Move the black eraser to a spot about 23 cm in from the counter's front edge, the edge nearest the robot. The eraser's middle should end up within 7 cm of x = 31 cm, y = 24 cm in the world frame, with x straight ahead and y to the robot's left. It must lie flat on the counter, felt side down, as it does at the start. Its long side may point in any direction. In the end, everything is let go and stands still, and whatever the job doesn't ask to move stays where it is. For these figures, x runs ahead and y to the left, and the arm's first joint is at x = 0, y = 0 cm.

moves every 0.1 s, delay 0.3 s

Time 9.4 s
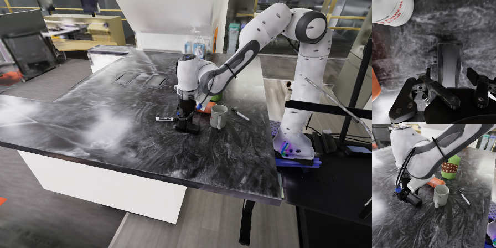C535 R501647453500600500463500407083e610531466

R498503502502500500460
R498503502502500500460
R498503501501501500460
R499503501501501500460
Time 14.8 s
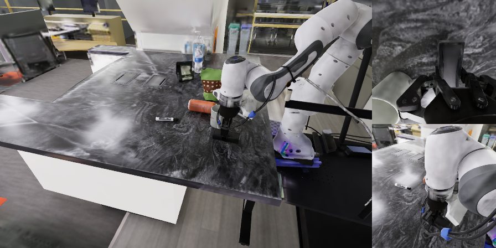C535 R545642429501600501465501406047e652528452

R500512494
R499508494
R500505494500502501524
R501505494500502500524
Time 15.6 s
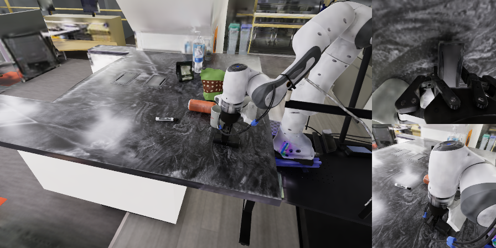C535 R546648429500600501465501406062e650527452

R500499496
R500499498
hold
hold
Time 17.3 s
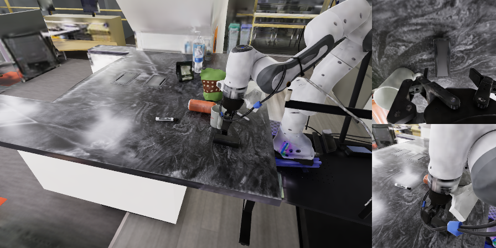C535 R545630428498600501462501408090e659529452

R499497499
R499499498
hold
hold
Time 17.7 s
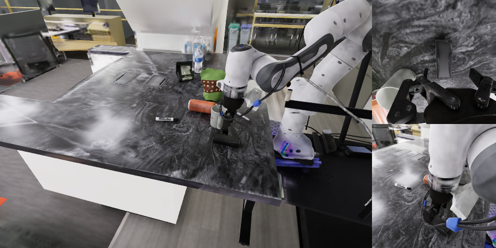C535 R546630428500600501463501407090e659529452

hold
hold
hold
hold
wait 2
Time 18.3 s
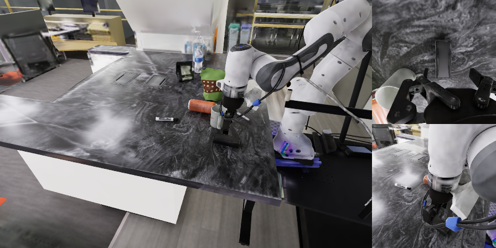C535 R546630428500600501463501407090e659529452

hold
hold
hold
hold
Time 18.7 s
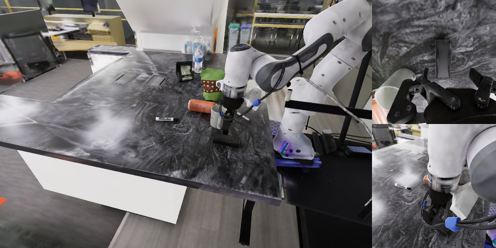C535 R546630428500600501463501407089e659529452

hold
hold
hold
hold
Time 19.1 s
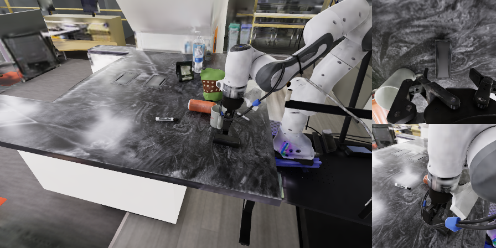C535 R546630428500600501463501407089e659529452

hold
hold
hold
hold
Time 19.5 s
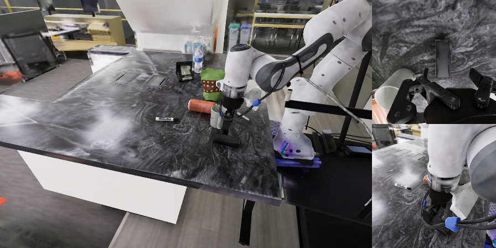C535 R546630428500600501463501407089e659529452

done
